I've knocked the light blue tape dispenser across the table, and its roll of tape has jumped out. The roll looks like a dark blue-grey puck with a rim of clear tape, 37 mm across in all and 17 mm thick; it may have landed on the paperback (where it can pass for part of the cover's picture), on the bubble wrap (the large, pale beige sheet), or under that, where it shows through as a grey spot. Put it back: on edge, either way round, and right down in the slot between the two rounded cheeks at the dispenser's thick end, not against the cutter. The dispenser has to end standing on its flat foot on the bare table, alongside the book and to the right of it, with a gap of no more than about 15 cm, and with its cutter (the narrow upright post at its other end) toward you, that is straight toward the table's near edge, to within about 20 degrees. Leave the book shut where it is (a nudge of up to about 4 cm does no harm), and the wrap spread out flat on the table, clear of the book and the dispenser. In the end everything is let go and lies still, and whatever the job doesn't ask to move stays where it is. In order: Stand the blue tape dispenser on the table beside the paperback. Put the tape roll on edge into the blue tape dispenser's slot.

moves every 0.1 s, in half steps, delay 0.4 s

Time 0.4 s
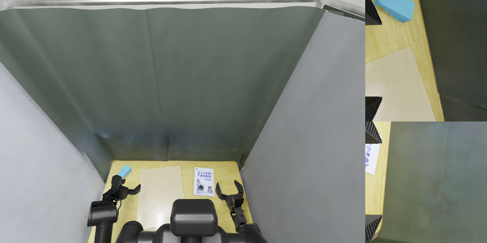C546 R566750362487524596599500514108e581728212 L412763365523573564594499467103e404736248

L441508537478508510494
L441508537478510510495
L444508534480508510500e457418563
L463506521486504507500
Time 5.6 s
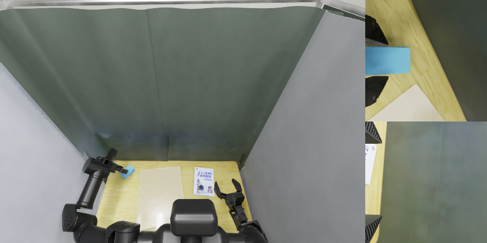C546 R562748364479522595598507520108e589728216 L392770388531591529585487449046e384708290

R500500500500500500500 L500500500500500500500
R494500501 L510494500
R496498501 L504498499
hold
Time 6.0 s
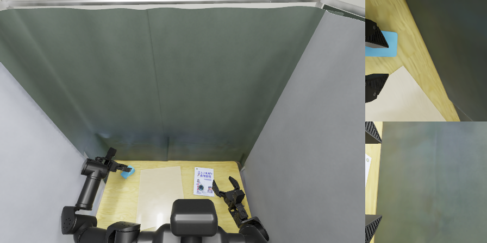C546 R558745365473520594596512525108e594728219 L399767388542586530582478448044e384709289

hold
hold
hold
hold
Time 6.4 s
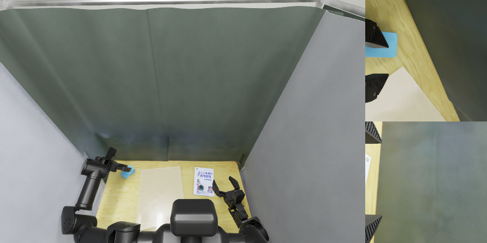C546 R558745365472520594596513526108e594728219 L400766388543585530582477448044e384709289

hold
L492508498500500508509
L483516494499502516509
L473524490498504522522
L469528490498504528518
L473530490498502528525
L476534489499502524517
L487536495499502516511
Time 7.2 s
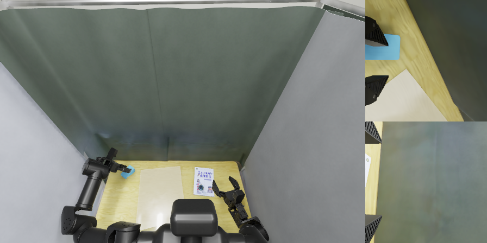C546 R557745365472520594596513526108e594728219 L396770387533590530583487446059e384709288

L496534501498502508500
L503530507
L499514506
L499510504500500502495
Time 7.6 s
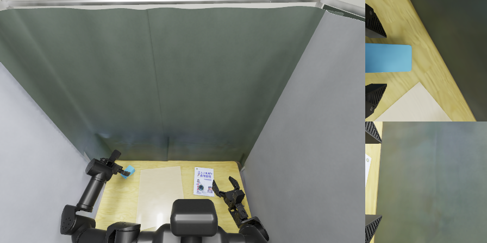C546 R557745365472520594596513526108e594728219 L392775386520594529584499445079e383709288

L499512506500500502495
L501514506
L501510506
L501510506
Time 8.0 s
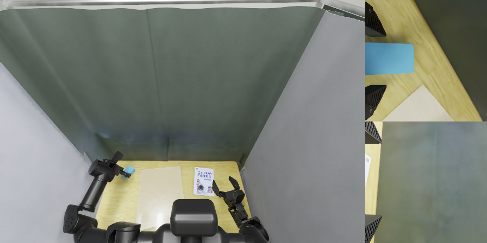C546 R557745365472520594596513526108e594728219 L393780387519594528583499445079e385711289

L501510504
L499510504
L497506504502500500460
L498502502502500500460
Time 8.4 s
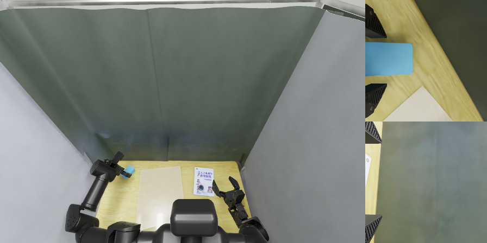C546 R557745365472520594596513526108e594728219 L393782388519594528583499445075e386712290

L498500500500500500468
L500500500500500500481
L500500500500500500481
L500500500500500500481
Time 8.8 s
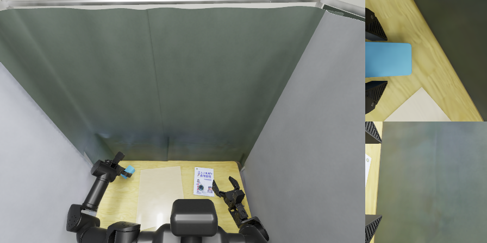C546 R557745365472520594596513526108e594728219 L393784388519594529583500445054e386713290

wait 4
L500488500
L502476500498500498490
L502462502501500494490
L501452504503500495490
L499468504
L499486504
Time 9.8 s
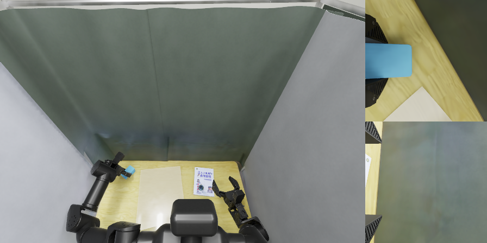C546 R557745365472520594596513526108e594728219 L394781388521594528583498444054e386712290

L500494502
L500496502
L498496502
L498496502
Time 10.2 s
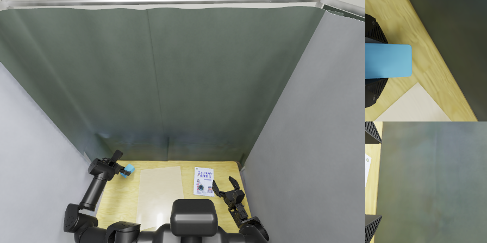C546 R557745365472520594596513526108e594728219 L394777388523593529583497444054e385710289

L498496502
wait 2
R491496504500498502480 L516482501502500490490
R482490507501494506480 L535466501502502482490
R475482511502492509483 L549460500503504476490
R473480513502492509492e518508524 L557462499504504470490
R478484510501494506500e520506520 L545472501503502476490
R475482511502492509500 L547478499503502476490
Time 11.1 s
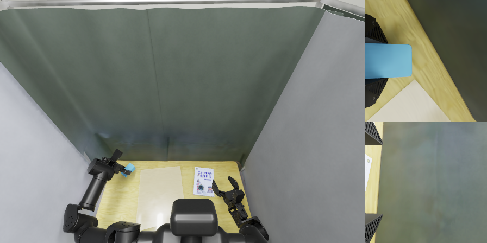C546 R556745365469520593595515528095e595729220 L398773388529591529582492444054e385710289

R464478515502488511500 L562474498504504470490
R473482513502492509500 L547482497503504476490
R472480515502492509500 L547480497503504476490
R464478515502488513500 L560474498502504468490
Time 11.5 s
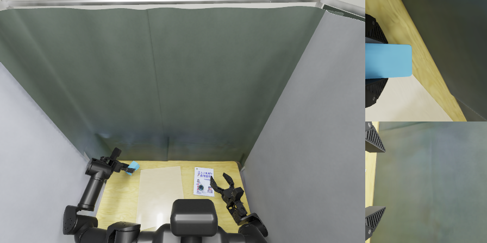C546 R550742367463517591592521533087e597731224 L408766388546583531578478442054e385711288

R473480513502492509500 L549480498503502476490
R472480515502492509500 L547480499503502476490
R462478515500488512500 L560472498504504468490
R473480513502492509500 L549480498503502474490
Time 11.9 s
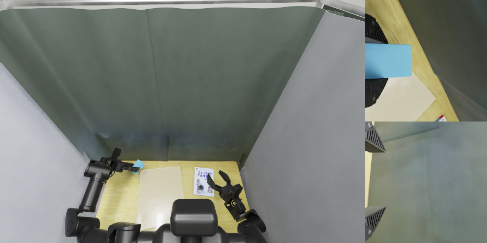C546 R544738370455514588587527540087e597734229 L420760388563571530570464439054e387715288

R475480513502492509500 L547482497503502476490
R467482514502488513500 L560474498502504470490
R475482513502492509500 L550480496501504474490
R477484512500492508500 L547478497503502474490
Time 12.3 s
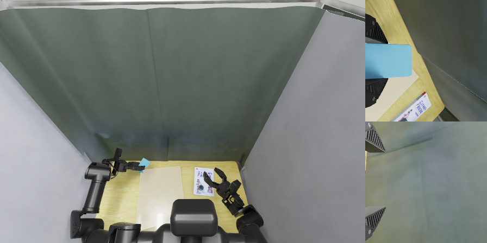C546 R538734372449510585583533546087e597737234 L430756388575558531562453437054e390720288

R473482513502490513500 L558472497504504468490
R479484512502492509500 L549480498503504476490
R482486511502492511500 L547480499503502476490
R478484510502488513500 L560470498504502468490
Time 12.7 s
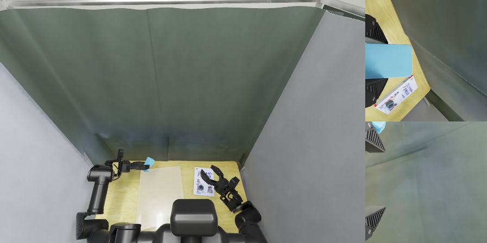C546 R531731375441505581576539553087e596739240 L442749387587539530549443434054e395725288

R484488509500492508500 L550480496503504474490
R484486509502492509500 L547478497503504476490
R478486510502490513500 L557470499502504470490
R484490509500492510500 L549476498503502474490
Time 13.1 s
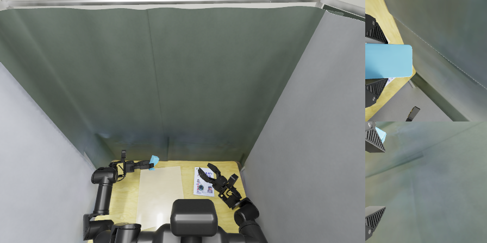C546 R527729376436500577569544558087e595741244 L452745387593523529537437432054e400730288

R482488509500492508500 L547476499503502474490e546530503
R480486510502490511500 L558470497504504468490
R482486509502492511500 L550478496503504474490
R484488509502492511500e503504525 L547476499503502474490
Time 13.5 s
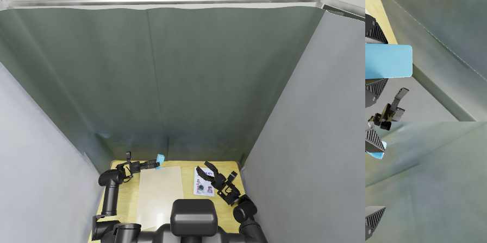C546 R524727378431496572562548562087e594743248 L462740387596506527524432430054e407736289

R478484510502488513500e504504531 L558470497502504468490
R484490509500490508500 L550480496501504474490
R484488509500492508500 L547480497503504476490
R478486508502490511500 L558470497504504468490
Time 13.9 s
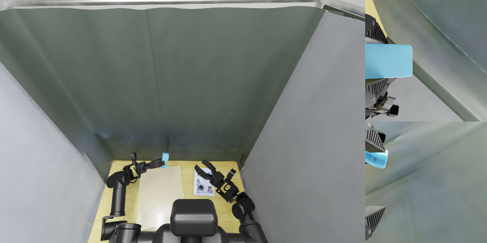C546 R520724379427490568554552566087e593744253 L471734387596487525510431428054e416742290

R482488509502492511500 L552476496503504474490
R484490509500492508500 L547478497503504476490
R484488507500492508500 L547472499503502474490
R484488507502492509500 L550476496501504476490e528506504
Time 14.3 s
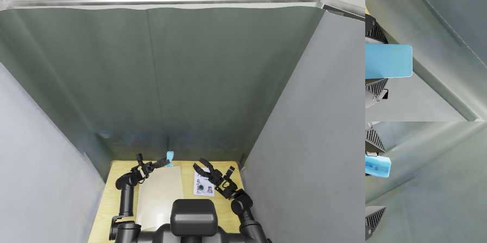C546 R516722380423483561544555571087e593745258 L483729386591465522492433426054e427746291

R489492506501496506500 L529486498501502486490e502500502
R493494507501496506500e507498516 L525496497502502490490
R491492504501496506500e511496517 L525490499502502488490
R491496504 L527488497500502488490
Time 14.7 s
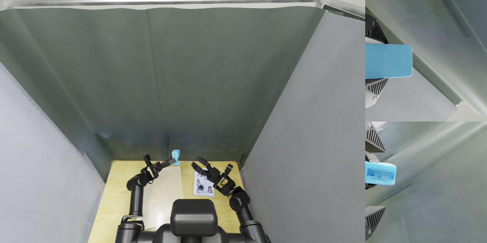C546 R513720382420479557537557573087e592745262 L492723386585451520480436426054e435747291

R491496502500496502500 L521488498500502490490e497498505
R495496503 L516490499502502490490e487496505
R495496503502498502500 L517500497
R496496501 L517496497501502494490
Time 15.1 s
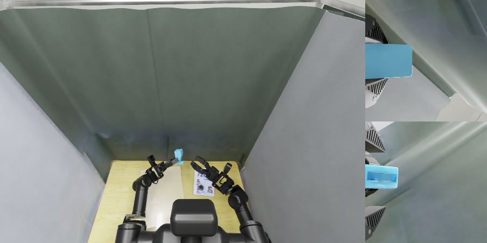C546 R511719382420476555534558574087e592745264 L495722386582445519476438425054e436747292

R495498503500498502500 L515492499500500492490
R495496503499498504500 L515492499500502492490e495498505
R498496502 L509496498e485494505
L509504498
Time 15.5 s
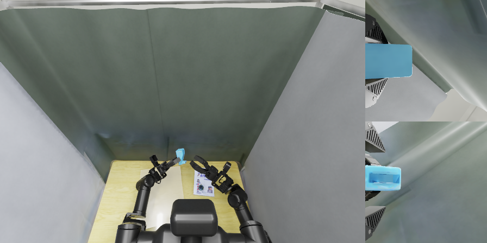C546 R510719383419475554532558575087e592745266 L498721385579441517472440425054e436747293

L506500499
hold
hold
hold
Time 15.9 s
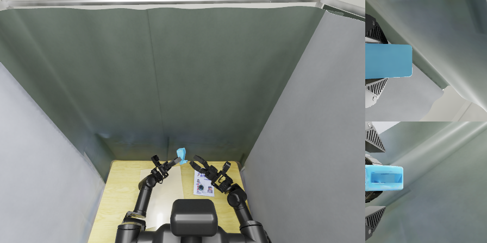C546 R510719383419474553530559575087e591746266 L500720385577439517470441425054e435747294

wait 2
R482492511
R463486521
R456484524502500498492
R463488521500500498492
R470490516500500500494e498498530
R477494512e505496524
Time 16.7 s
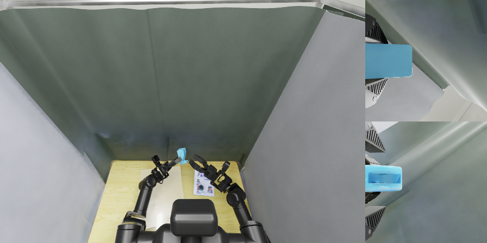C546 R507717385419474553530559575087e590746269 L500720385577439517469441425054e435747294

R482498509500500498495
R486498509498500498495
R488496510
R488498510
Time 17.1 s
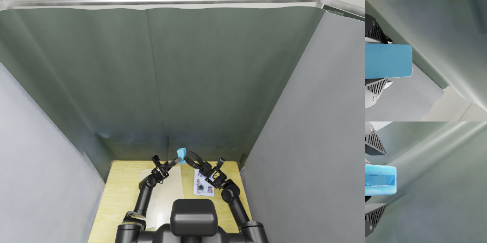C546 R500714388419473553530559575080e587746275 L500720385577439517469441425054e435747294

R486498507
R486498507e509494518
R491500506e515492515
R495504503500500498460
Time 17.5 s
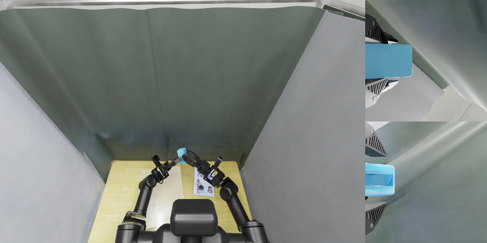C546 R498714390419474553530559575076e587746278 L500720385577438517469441425054e435747294

R500504502500500500460
R502502500500500500468
R500500500500500500482
R500500500500500500481
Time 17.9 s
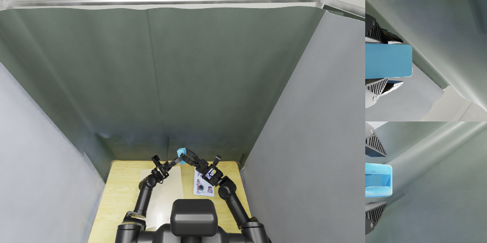C546 R496713391419474553530559575060e587745279 L500720385577438517469441425054e435747294

R500502500500500500481
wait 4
L500502500500500500514
L500502500500500500510
L500500500500500500508
hold
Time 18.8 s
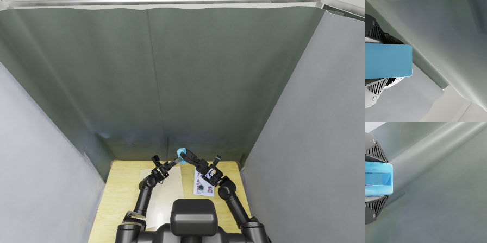C546 R496713391419474553530559575054e587745279 L500720385577438517469441425054e435747294

hold
hold
hold
L498502500500500500512
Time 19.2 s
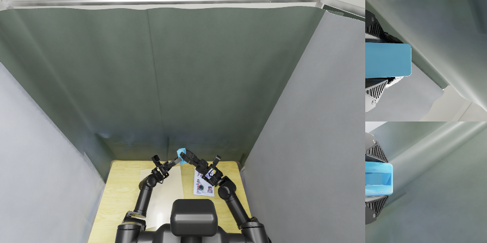C546 R496714391419474553530559575054e587745279 L500720385577438517469441425063e436747294

L498502500500500500512
L490508498500500500511
L482514496500500500505
L473526490502498509500e459494492
L470532486503498515500e447492489
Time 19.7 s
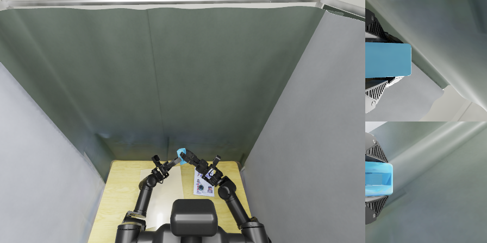C546 R496714391419474553530559575054e587745279 L500720385577438516469442425073e434746294

L482526486502500513500
L489518483503500515500
L489516482506500520500
L487514483506500520500
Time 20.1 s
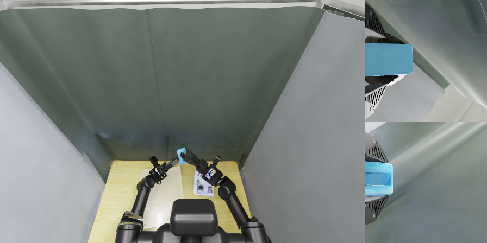C546 R496714391419474553530559575054e587745279 L494724384580443516474441424076e429746292

L494508489503500513500
L494508491504500511495
L494510491504500511495
L494510491502500511500
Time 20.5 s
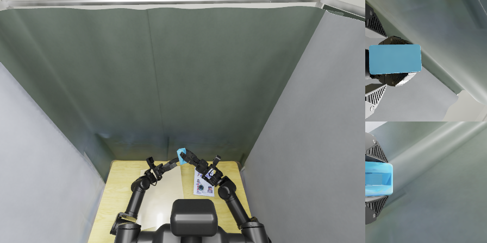C546 R496714391419474553530559575054e587745279 L493727381586451515480441422076e424745291

L494508491502498511500
L494508491504498511500
L494508491504500511500
L495504495501500506500
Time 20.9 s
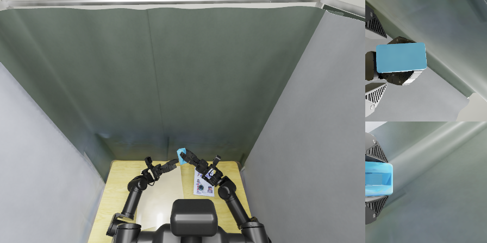C546 R496714391419474553530559575054e587745279 L492729379590459514486442420072e419743289

hold
hold
hold
R500506500499500496490e500500500
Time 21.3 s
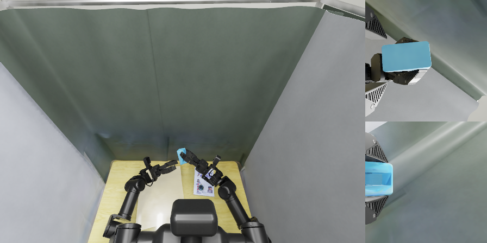C546 R496714391419474553530559575054e587745279 L491730378592464514489442419072e417743288

R501522504496504489490e497502495
R507548514492510478490e492504490
R518572520486516467490e487506485
R541592529484524458490e484508480
R567606532481530453490e480510478
